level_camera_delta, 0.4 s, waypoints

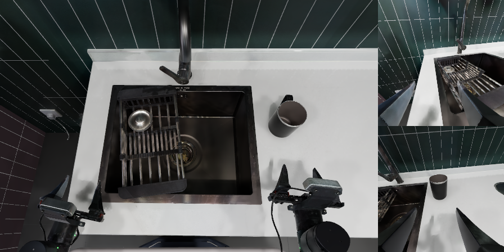R 278 629 122, 9 23 97, 99 7 -11, 78. L -297 661 98, 20 7 98, 98 5 -20, 88. Camera 758, -1 93 37, 100 1 0

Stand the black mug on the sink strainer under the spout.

R522481571458507505479
